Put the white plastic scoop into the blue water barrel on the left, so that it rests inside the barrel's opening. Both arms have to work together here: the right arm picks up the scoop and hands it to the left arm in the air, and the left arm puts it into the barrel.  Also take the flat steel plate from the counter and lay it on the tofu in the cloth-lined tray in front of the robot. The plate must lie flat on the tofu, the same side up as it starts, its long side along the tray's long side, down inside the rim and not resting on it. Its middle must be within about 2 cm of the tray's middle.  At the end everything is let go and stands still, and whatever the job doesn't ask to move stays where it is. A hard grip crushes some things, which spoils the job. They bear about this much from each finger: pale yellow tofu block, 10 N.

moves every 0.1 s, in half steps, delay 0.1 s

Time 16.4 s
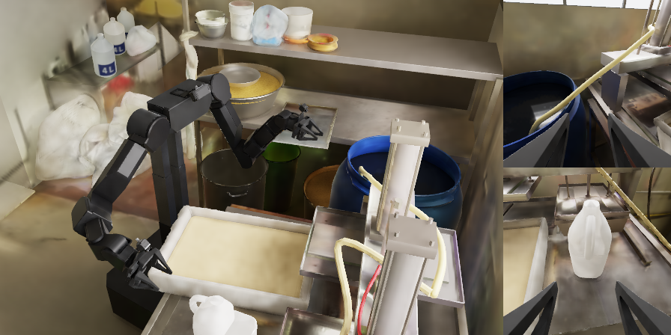C535 R439761473584538461457500410066e356757554 L573739640578514440439500421042e503793706

hold
hold
hold
R513506494500502500500
R524510489
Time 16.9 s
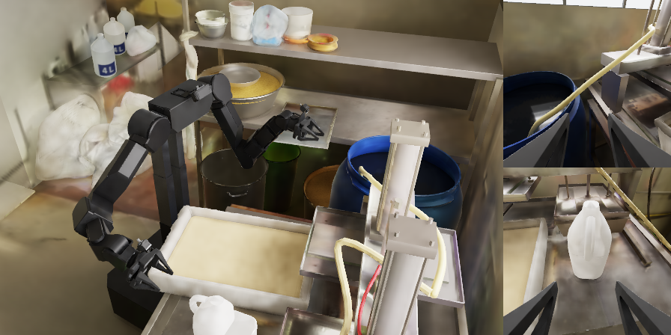C535 R440761472583538460457500410066e358757553 L574739640578514439439500421042e503793705

R549518483502504499500
R560532475502508499500
R567536475503506498500
R568544480506506498500
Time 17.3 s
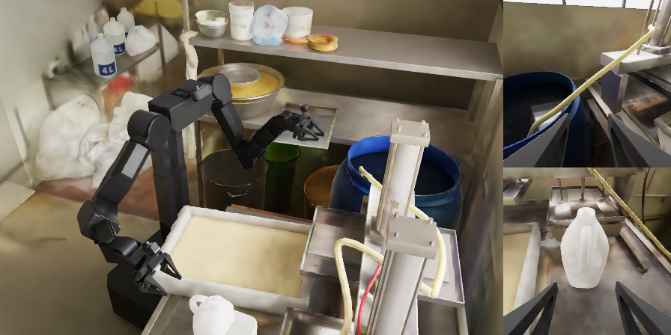C535 R446761468582537456453497412066e362758550 L574739640578514439439500421042e504793705

R566546476504508500500
R569542477503506498500
R558538484506504498500
R545532488506504498500
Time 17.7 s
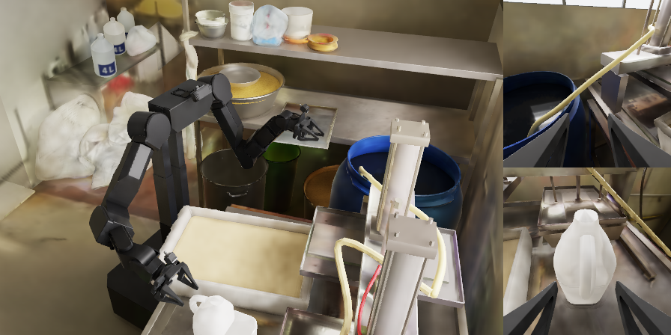C535 R458766463580536452449497414066e372761546 L574739640578514439439500421042e504793705

R524524494
R516520502
R508518505
R508516505
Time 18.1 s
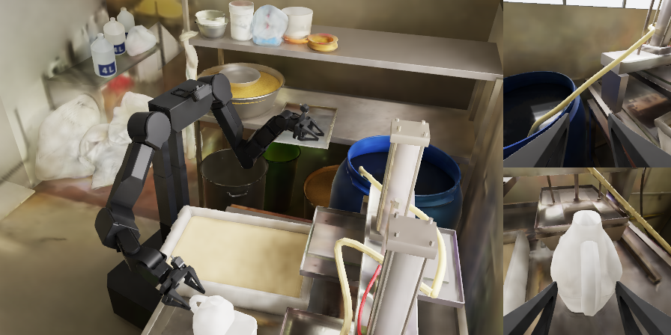C535 R463768461579536451447499415066e377762544 L574739640578514439439500421042e504793705

R508516505
R508516505
R507514503
R503508501
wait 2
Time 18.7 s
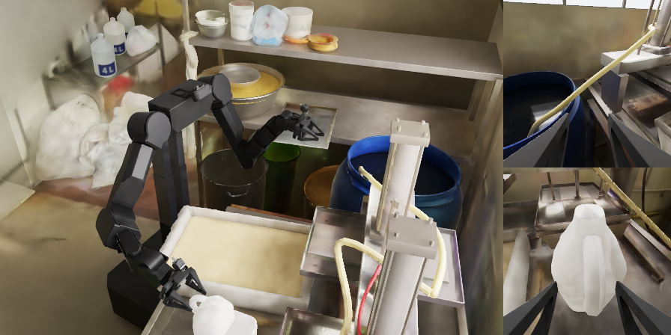C535 R463770462579537451448500415066e378763545 L574739640578514439439500421042e504793705

hold
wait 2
R500502500500500500460
R500502500500500500460
R503502501500500500460
